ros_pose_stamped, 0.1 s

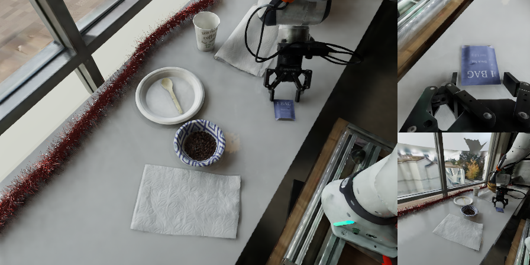R 289 -204 9, -37 61 -70, 86 51 0, 78. Camera 260 346 735, 25 -37 -90, -84 -55 0
pose: {position: {x: 0.2888, y: -0.2037, z: 0.0091}, orientation: {x: -0.456, y: -0.801, z: -0.191, w: 0.338}}
gripper: {position: 0.0776}

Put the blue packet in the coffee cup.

pose: {position: {x: 0.2895, y: -0.2031, z: 0.0056}, orientation: {x: -0.454, y: -0.804, z: -0.189, w: 0.332}}
gripper: {position: 0.0777}
